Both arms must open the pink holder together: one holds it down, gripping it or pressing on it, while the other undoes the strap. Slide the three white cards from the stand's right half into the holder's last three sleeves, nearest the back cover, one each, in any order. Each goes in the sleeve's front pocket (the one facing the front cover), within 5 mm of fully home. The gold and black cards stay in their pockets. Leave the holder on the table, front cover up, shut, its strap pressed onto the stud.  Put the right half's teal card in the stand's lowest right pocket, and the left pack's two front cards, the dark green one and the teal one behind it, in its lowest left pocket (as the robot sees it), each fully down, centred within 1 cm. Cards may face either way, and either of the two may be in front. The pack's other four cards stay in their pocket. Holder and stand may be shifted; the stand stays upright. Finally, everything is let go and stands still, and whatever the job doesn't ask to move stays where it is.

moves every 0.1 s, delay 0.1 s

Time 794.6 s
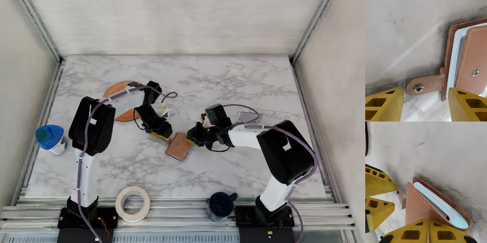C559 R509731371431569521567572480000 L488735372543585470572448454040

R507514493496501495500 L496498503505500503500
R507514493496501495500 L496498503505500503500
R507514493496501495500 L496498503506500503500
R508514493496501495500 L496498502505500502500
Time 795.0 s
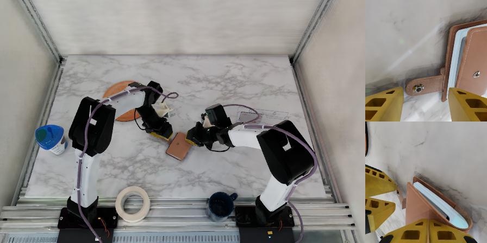C559 R509731371431569521567572480000 L488735372541587472573450454040

R508514493496501495500 L496498503504500501500
R508514493496501495500 L497498503
R507514493496501495500 L498497502
R508514493496501495500 L499497501
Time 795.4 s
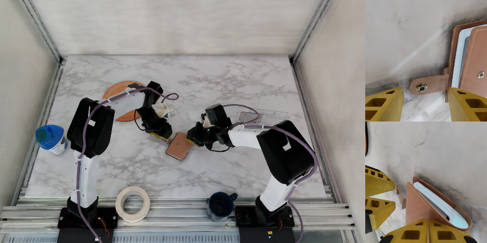C559 R509731371431569521567572480000 L488735373540588475574453451040

R508514493496501495500 L500497500
R507514492496501495500 L501497499
R508514493496501495500 L501497499
R508514493496501495500 L501498499
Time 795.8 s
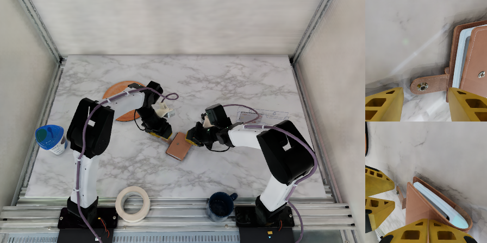C559 R509731371431569521567572480000 L487735373539589475574454451040

R508514493496501495500 L501499499
R508514493496501495500 L501499499
R507514492496501495500 L501499499
R507514493496501495500
R508514493496501495500
R508514493496501495500
R507514493496501495500
R507514492496501495500
R508514493496501495500 L501501499
R508514493496501495500 L501502499499500500500
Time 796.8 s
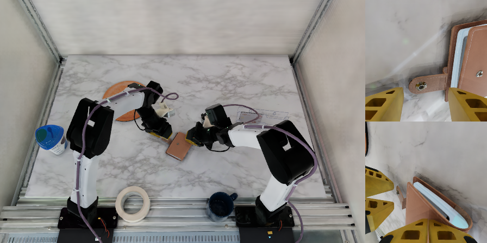C559 R509731371431569521567572480000 L488735373540588475574453451040

R508514493496501495500 L500504499
R507514492496501495500 L500505499498500501500
R508514492496501495500 L500506499
R507514493496501495500 L500507499
R508514493496501495500 L500508499
R508514493496501495500 L500510499497500502500
R507514493496501495500 L500510499497500502500
R508514493496501495500 L500509499497500502500
R508514492496501495500 L500509499497500502500
R508514492496501495500 L500509499497500502500
R507514492496501495500 L500509500497500501500
R508514493496501495500 L500508500
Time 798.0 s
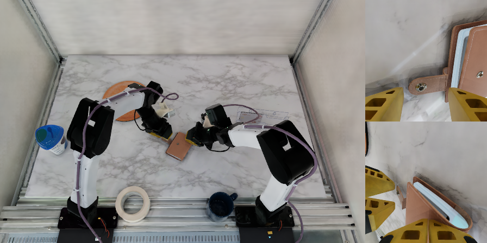C559 R509731371431569521566572480000 L488735373540588475574453452040

R507514493496501495500 L499507500
R508514493496501495500 L500500500500500500500
R508514493496501495500
R508514493496501495500
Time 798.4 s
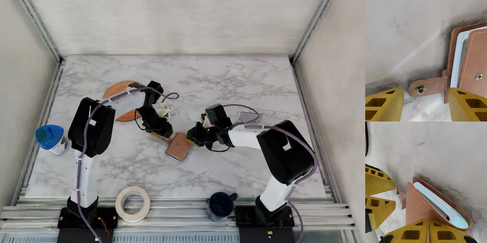C559 R509731371431569521566572480000 L488735373540588474574452452040

R507514492496501495500
R507514493496501495500 L501500499
R508514493496501495500 L502500498
R507514493496501495500 L503500498
R508514492496501495500 L503500498
R508514493496501495500 L504500497
R508514493496501495500 L505500496
R508514493496501495500 L505500496
R507514493496501495500 L505500496
R507514492496501495500 L505500496
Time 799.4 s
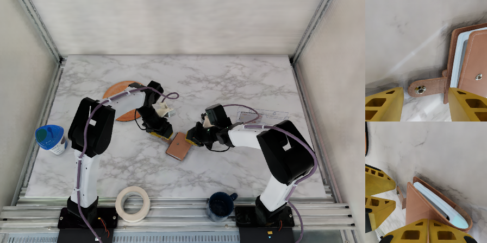C559 R509731371431569521566572480000 L488735373540588474574452453040

R508514492496501495500 L505500496
R508514493496501495500 L505500496
R508514493496501495500 L505500496
R508514493496501495500 L505500496
R508514492496501495500 L505500496
R508514492496501495500 L505500496
R508514493496501495500 L505499496
R507514492496501495500 L504498496
R507514493496501495500 L503498497
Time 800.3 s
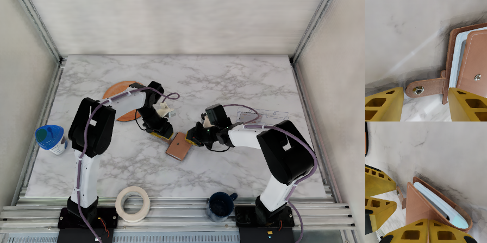C559 R509731371431569521566572480000 L489735373540588474574452453040

R508514493496501495500 L503498497
R508514493496501495500 L503498497
R508514493496501495500 L503498497
R508514493496501495500 L503498497
R508514493496501495500 L503498497
R507514493496501495500 L503498497
R507514493496501495500 L503498497
R508514493496501495500 L503498497
R508514493496501495500 L504498497
R508514493496501495500 L504497496
R507514493496501495500 L505497496
R508514492496501495500 L505497496
R508514493496501495500 L505496496
R508514493496501495500 L506496495
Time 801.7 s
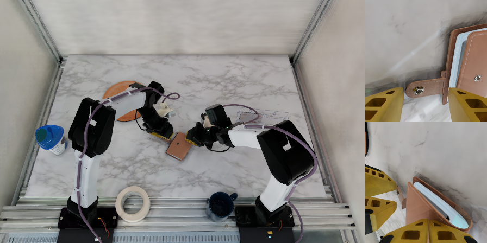C559 R509731371431569521567572480000 L489735373540588474575453454040

R507514493496501495500 L506496495
R508514493496501495500 L506496495
R508514493496501495500 L506496495
R507514493496501495500 L506496495
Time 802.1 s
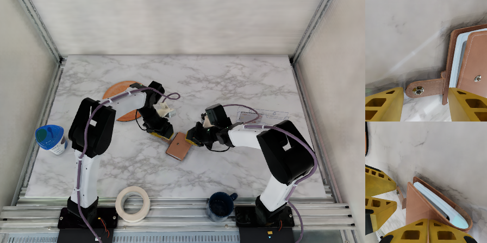C559 R509731371431569521567572480000 L489735373539588475575453453040

R508514492496501495500 L506496495
R508514492496501495500 L506496495
R508514493496501495500 L506496495
R508514493496501495500 L506496495
R507514492496501495500 L506495495
R507514492496501495500 L506495495
R508514493496501495500 L506494496
R508514493496501495500 L506493495
R507514492496501495500 L506494495
R508514493496501495500 L506494495
R508514492496501495500 L506493495
R508514492496501495500 L506494495
R508514493496501495500 L506494495
R508514493496501495500 L506494495
R508514492496501495500 L506494495
R508514492496501495500 L506494495
R508514493496501495500 L506493495
R508514492496501495500 L507493495
R507514492496501495500 L507492494
R508514492496501495500 L508492494
R508514492496501495500 L508492494
R508514492496501495500 L508492494
R507514492496501495500 L508492494500501497500
R508514492496501495500 L508492494500501497500
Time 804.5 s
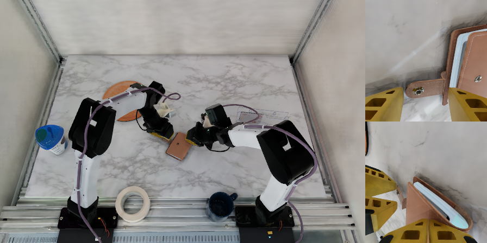C559 R509731371431569521567572480000 L489735373538589475576454453040

R508514493496501495500 L508492494500502497500
R508514493496501495500 L508492494500502497500
R508514492496501495500 L508492494500502497500
R508514492496501495500 L508492494500502497500
R508514492496501495500 L508491494500502497500
R508514493496501495500 L507491494500502497500
R508514493496501495500 L507490494500502497500
R508514493496501495500 L507489495500502497500
R508514493496502495500 L507489495500502497500
R508514492496501495500 L507490494500502497500
R508514492496501495500 L507490494500502497500
R508514493496501495500 L507489495500502497500
R508514493496502495500 L507490495500501497500
R508514493496502495500 L507490495499501497500
R508514493496502495500 L507490495499501497500
R508514493496502495500 L507490495499501497500
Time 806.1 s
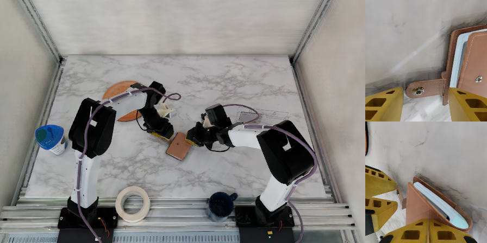C559 R509731371431569521567572480000 L489735373538589475576455453040

R508514493496501495500 L507489495499501497500
R508514493496501495500 L507488495499501497500
R507514493496501495500 L507488495499501497500
R508514493496502495500 L507487495499501496500
R508514493496502495500 L507487495499501496500
R508514492496502495500 L507487495499501496500
R508514492496502495500 L507487495499501496500
R508514493496502495500 L507487495499501496500
R508514493496502495500 L506487495499501496500
R508514493496502495500 L507487496499501496500
R508514492496502495500 L507487496499501496500
R508514493496502495500 L507488496499501496500
R508514493496502495500 L507489498500501496500
R507514493496502495500 L507491499500500496500
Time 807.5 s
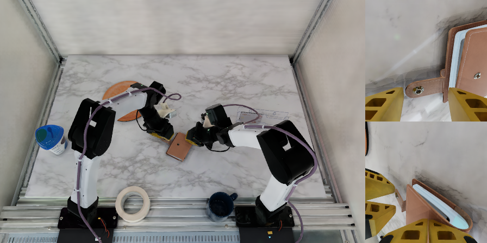C559 R509731371431569521566572480000 L489734372537589474576455453040

R507514492496502495500 L507492500500500496500
R507514492496502495500 L507493501500500496500
R508514493496502495500 L507493501500500496500
R508514493496502495500 L507493502501500496500
R507514493496502495500 L505491501500497494500
R507514492496501495500 L504489501500494493500
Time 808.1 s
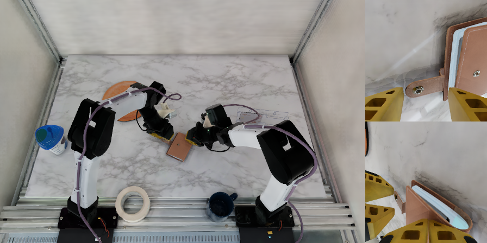C559 R509731371431569521566572480000 L489734371537589474576455453040

R507514492496502495500 L504487501499494490500
R507514493496502495500 L504488501497495488500
R507514492496502495500 L502493504496496488500
R508514493496502495500 L494500507497496493500
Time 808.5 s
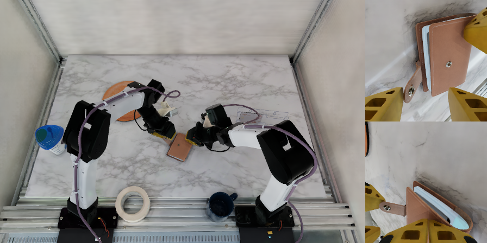C559 R509730371431569521566572481000 L492727368547584472571445456040

R508514492495502495500 L491502509497497495500
R508514493495502495500 L488503510498497495500
R507514492495502495500 L485506511499497498500
R507514492495502495500 L483509512
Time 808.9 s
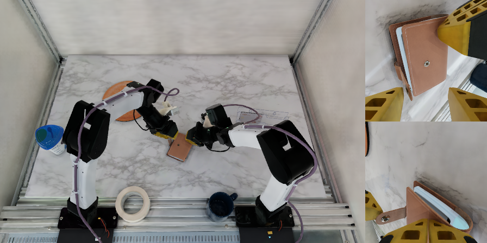C559 R509730371431569521566572481000 L496724367556576468565435460040

R507514492495502495500 L483512511501498504500
R507514492495502495500 L482513511502498505500
R507514492495502495500 L482513511502498505500
R508514492495502495500 L482514511502498505500
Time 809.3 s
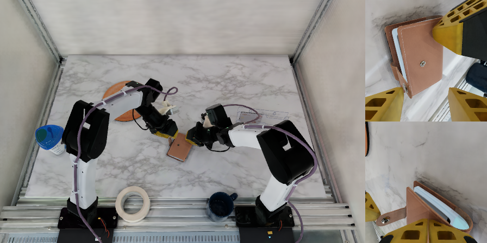C559 R509730371431569521566572481000 L496723367558575468564433461040

R507514492495502495500 L483513510502498505500
R507514492495502495500 L487513506501499506500
R507514492495502495500 L491512502500500505500
R507514492495502495500 L495510499500500504500
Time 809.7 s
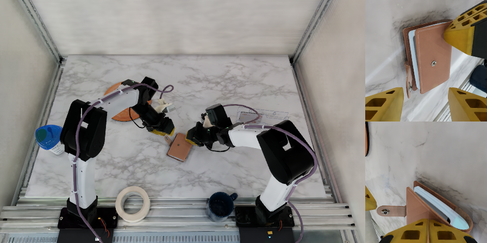C559 R509730371431569521566572481000 L492724370558576470565435461040

R507514492495502495500 L497509499499500503500
R507514492495502495500 L498508498
R508514492495502495500 L500505500
R507514492495502495500 L501503499
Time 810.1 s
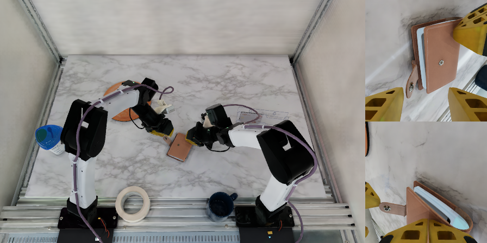C559 R509730371431569521566572481000 L491726370555578470567437460040

R507514492495502495500 L501501500
R507514492495502495500
R507514492495502495500
R507514492495502495500 L505498497499500498500
R507514492495502495500 L508498494
R508514492495502495500 L511497492
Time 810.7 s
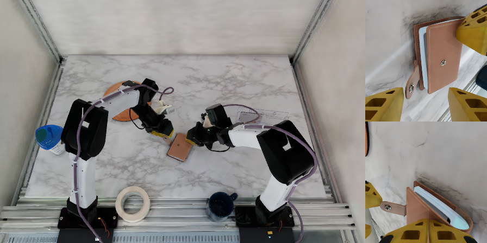C559 R509730371431569521566572481000 L491726370555578470567437461040

R507514492495502495500 L514495493
R507514492495502495500 L518492494500499497500
R508514492495502495500 L520490495501499496500
R507514492495502495500 L516490498502498496500
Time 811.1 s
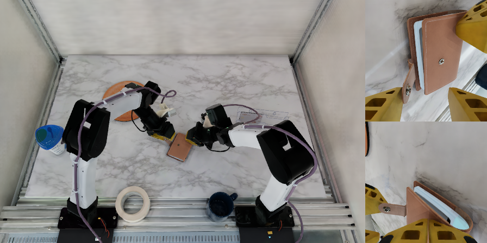C559 R509730371431569521566572481000 L493727367554578467568437462040

R508514492495502495500 L515489498502498496500
R507514492495502495500 L515487499502498496500
R507514492495502495500 L516486499503499495500
R507514492495502495500 L517486499503499495500
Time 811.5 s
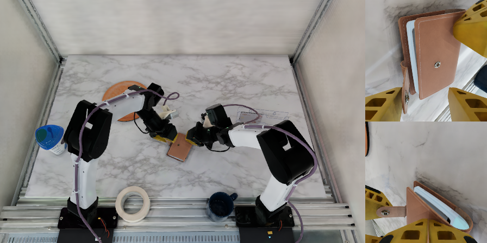C559 R509730371431569521566572481000 L495728365553578467569438463040

R507514492495502495500 L517486498503499495500
R507514492495502495500 L518486498503499495500
R507514492495502495500 L515485499503499495500
R507514492495502495500 L513485501503499495500
